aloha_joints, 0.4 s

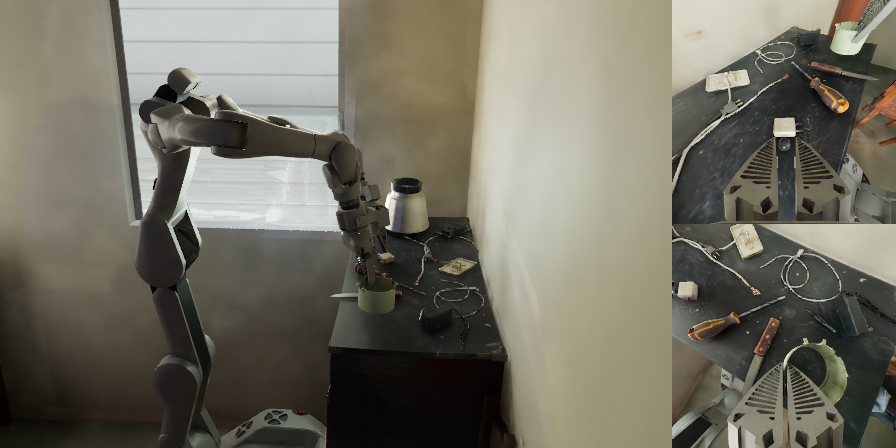R joints 35 -53 -116 -94 114 -60 -15, 558 -228 83, 22 13 -97, 49 -87 -1, 4. L joints 26 63 54 -105 -46 46 -30, 574 140 30, 34 -52 -79, -84 -54 0, 31. Camera 614 -1771 814, -9 94 -34, 100 10 0
[0.457, 1.107, 0.949, -1.836, -0.806, 0.798, -0.529, 0.26, 0.618, -0.928, -2.023, -1.638, 1.986, -1.055, -0.265, 0.03]

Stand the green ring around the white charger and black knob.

[0.457, 1.107, 0.949, -1.836, -0.806, 0.798, -0.529, 0.27, 0.622, -0.924, -2.023, -1.640, 1.983, -1.055, -0.261, 0.00]
